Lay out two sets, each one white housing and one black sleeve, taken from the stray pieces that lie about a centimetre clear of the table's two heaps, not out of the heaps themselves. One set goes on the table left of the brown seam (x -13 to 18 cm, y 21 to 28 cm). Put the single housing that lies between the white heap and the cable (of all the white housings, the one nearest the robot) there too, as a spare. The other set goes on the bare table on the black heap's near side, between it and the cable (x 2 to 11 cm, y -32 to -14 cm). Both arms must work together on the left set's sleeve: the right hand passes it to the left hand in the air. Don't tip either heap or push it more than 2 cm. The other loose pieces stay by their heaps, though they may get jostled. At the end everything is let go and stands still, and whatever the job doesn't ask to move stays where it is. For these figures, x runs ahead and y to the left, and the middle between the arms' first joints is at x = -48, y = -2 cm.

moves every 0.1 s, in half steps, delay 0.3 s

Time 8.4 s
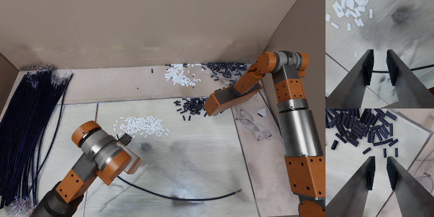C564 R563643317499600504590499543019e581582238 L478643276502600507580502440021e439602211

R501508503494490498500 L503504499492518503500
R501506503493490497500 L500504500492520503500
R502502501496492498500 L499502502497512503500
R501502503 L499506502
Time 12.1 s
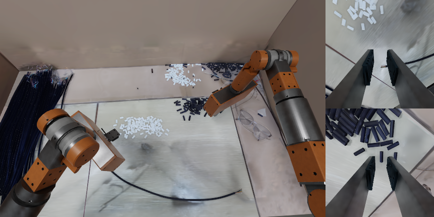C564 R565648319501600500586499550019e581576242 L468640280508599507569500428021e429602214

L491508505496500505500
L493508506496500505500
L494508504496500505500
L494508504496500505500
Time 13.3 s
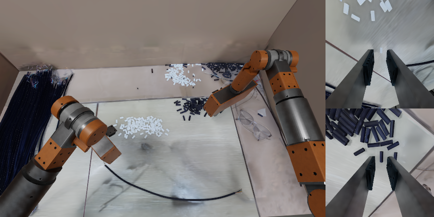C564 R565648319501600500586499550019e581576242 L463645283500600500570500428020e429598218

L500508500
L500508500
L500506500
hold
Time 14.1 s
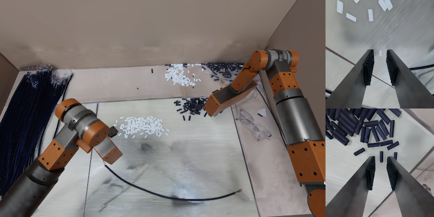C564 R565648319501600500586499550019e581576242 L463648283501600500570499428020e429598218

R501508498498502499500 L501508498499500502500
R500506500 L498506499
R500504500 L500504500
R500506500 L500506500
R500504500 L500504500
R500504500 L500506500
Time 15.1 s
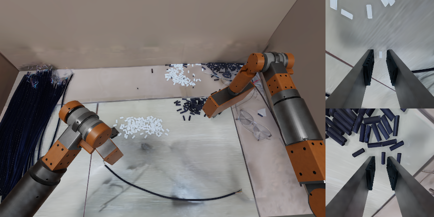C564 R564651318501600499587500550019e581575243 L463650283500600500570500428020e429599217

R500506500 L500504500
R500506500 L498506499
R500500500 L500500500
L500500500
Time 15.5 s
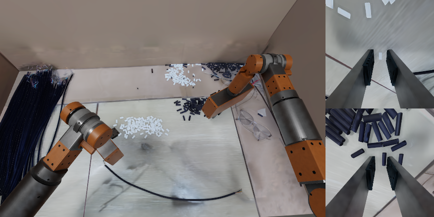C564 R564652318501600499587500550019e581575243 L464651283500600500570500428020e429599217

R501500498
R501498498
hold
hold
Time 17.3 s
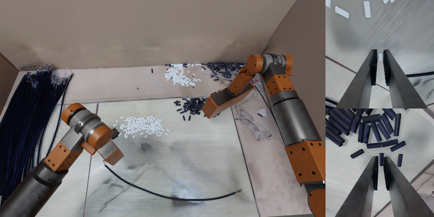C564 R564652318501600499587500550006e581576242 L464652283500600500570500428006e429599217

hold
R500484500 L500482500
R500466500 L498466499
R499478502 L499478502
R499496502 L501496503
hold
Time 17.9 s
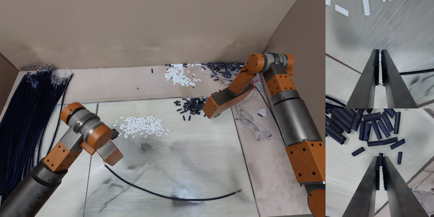C564 R565649318501600499587500549004e581576242 L463649282499600499569500428003e429599217

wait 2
R495496491 L489494500
R488490482 L478490500500498500498
R485492479500498500497 L474492500
R488494482 L478494500
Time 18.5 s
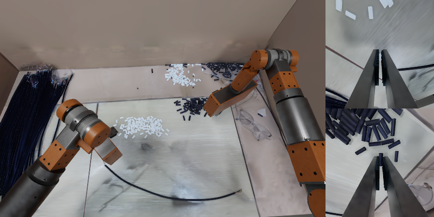C564 R564647318501600499587500550005e580577242 L463648283500600499569500428003e428598218

R488496482 L476496501500498500498
R485498479500498500497 L474496500
R484500476 L472498499500498500498
R486498477 L472498499
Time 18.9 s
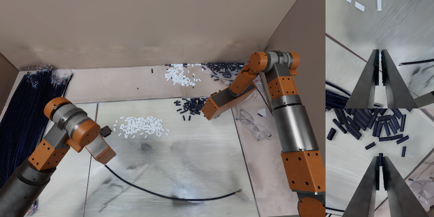C564 R562645313501600499586500550005e578581238 L457646283500600500570500429003e425599217

R485500479500498500497 L472498499
R489500485 L482498501500498500498
R489500485 L480500501
R487502479 L474502500
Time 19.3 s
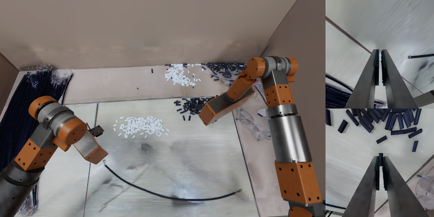C564 R558645308501600499586500551005e576586235 L452645283500600500571500430003e422600217

R484504476502498501497 L472504499500498500498
R484504476 L472502499
R486504477 L472502499
R489502485 L480502501500498500498
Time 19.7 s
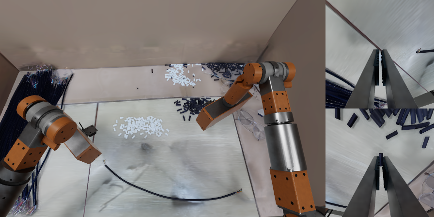C564 R556645305501600500585500552005e574588232 L447645283500600500572500430003e419600216

R489506485 L480506501
R487510479500498500497 L477508499500498500498
R486510477 L474510500
R487508479 L476508501
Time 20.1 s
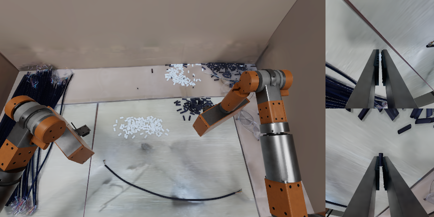C564 R553646300500600500585500553004e572593227 L442646283500600499573500431003e415601215

R491506485 L481506499500498500498
R492510488500498500497 L486510498
R493514491 L487514499500496500498
R495514491500498500497 L489512500
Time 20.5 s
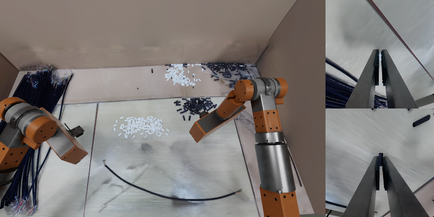C564 R550647296500600500585500553004e571595224 L437648282500600499573500432003e412602214

R496512494 L494510500
R499512497 L496512500
R501506498500498500517 L498508499500498500514
R501502498500498500517 L500502500500498500513
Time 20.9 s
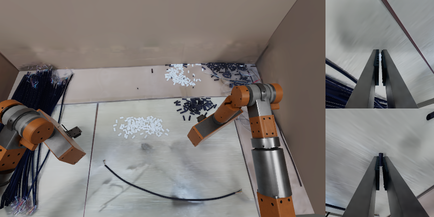C564 R549650294501600500584499554004e570597222 L435650283500600500574500433003e411603213

R500500500500500500510 L500500500500500500506
hold
hold
hold
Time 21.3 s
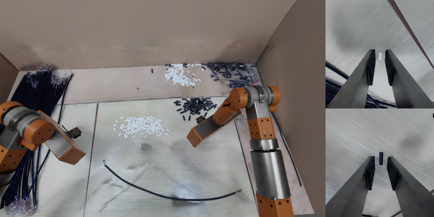C564 R549651294501600500584499555020e570597222 L435651282500600500575500434016e411603213

R500494500 L500494500
R500488500 L500488500
R505472509 L511472505
R510458517 L520458508
R507474514 L512472507
R503494503 L503492503
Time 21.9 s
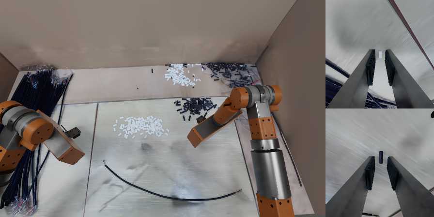C564 R549648294501600500583500555020e570597223 L434649282499600499575500434016e411602214

hold
hold
hold
hold
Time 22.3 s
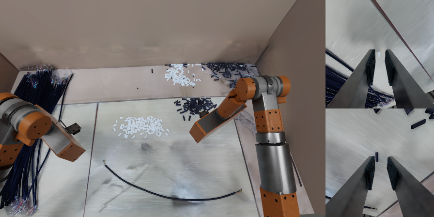C564 R550645296501600500583499555020e571595225 L436645284500600500575500434016e413601216

R507498509 L512500503
R515496517 L523500507
R518494518 L527498509
R517494518 L525496508
R517496518 L525498508
R518498518 L527498509
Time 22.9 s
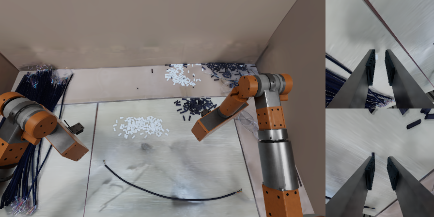C564 R553644298501600500583499555020e572593227 L440645284500600499575500434016e415600217

R518498518 L527498507
R518498520 L527498509
R518498520 L527500509
R515496515 L523498507
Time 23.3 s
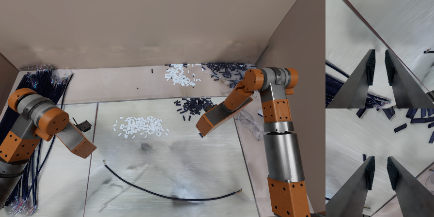C564 R556644302501600500583499555020e574591229 L445645286500600499575500434016e418598218

R515498515 L523500507
R516500519 L525500508
R518498520 L527500507
R518498518 L527500509
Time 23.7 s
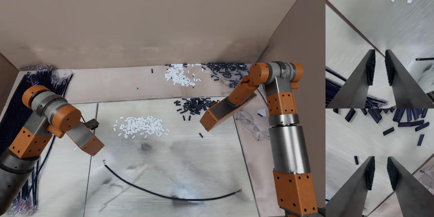C564 R560644306501600500583499555020e577589232 L450645288500600499575500434016e422596220

R518500518 L527498509
R515500517 L521498507
R515498517 L521500507
R517500518 L525502508
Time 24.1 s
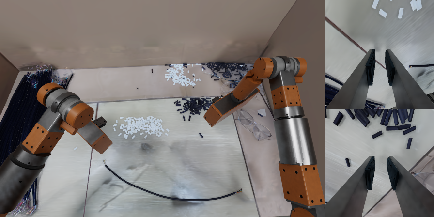C564 R563644310501600500583499555020e579586235 L456645290500600499575500434016e426594222

R518500518 L525500508
R515500515 L523500507
R514500514 L521500507
R514500514 L519500506
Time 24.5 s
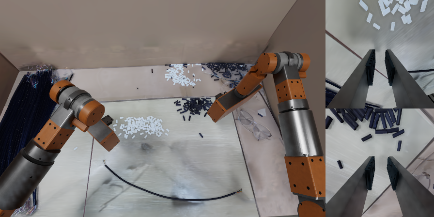C564 R567644314501600500583499555020e581582238 L461645291500600499575500434016e430592223

R512500512 L517500505
R509502510 L513502505
R507504509 L511504505
R508504508 L512504503
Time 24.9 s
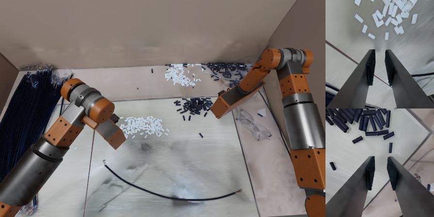C564 R570644317501600500583499555020e583580240 L465645292500600499575500434016e432590224

R508502508 L512504503
R506502507497500501500e499484508 L509504504
R506504507 L507504503
R502502505 L507502503
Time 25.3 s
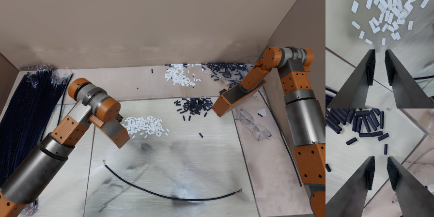C564 R571645318501600500583499555020e584577242 L468646293500600499575500434016e434589225

R505502504 L506502502
R503504503 L504504502
R502506501 L502508501
R500508500 L500508500
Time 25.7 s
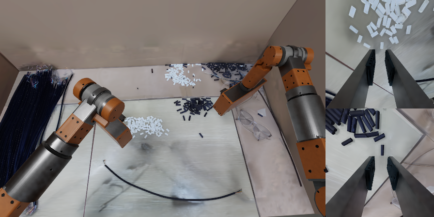C564 R572646319500600499583500555020e584575243 L469647294500600499575500434016e435588225

R500508500 L501508498
R500508500 L500508500
R500508500 L500508500
R500508500 L500508500
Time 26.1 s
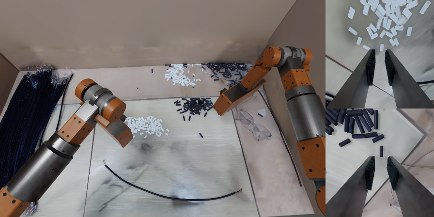C564 R572647320500600499583500555020e585575243 L469648294500600500575500434016e435588225

R500506500 L500508500
hold
hold
hold
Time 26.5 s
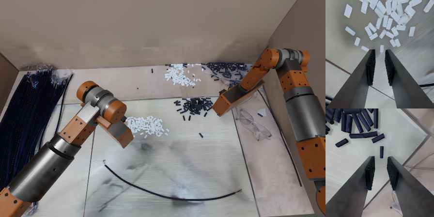C564 R572649320500600499583500556020e585575243 L469650294500600500575500434016e435588225

hold
R502504501 L501502498
R502508501503500499500 L503504497
R500506500 L503504497
R500508500 L501504498
R500508500 L500504500
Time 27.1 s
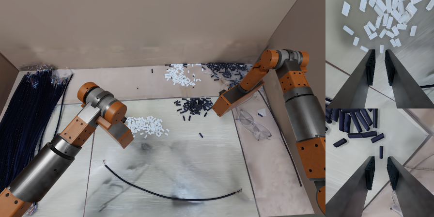C564 R573649320500600500583500555020e585575243 L469650294500600500575500434016e435589225

R500506500
R500506500 L500504500
R500506500 L500506500
R500506500 L500506500
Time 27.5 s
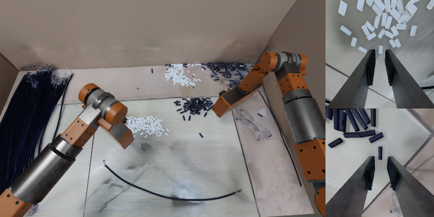C564 R573651320501600500583500555020e585576243 L470651294500600500575500434016e436589225

R502506501 L500506500
R500500500 L500500500
R500500500 L500500500
R500500500
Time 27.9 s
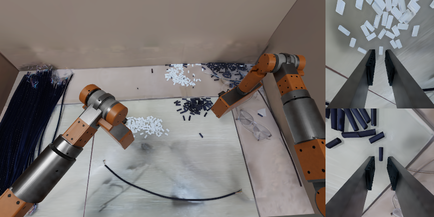C564 R572652320501600500583500556020e585576243 L470652294500600500575500434016e436589225

R501498498 L500500500
L501498498
L499496497
hold
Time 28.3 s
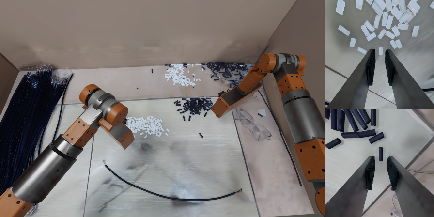C564 R573652320500600500583500555020e585576243 L470652294500600500575500434016e436589225

hold
hold
hold
L500502500
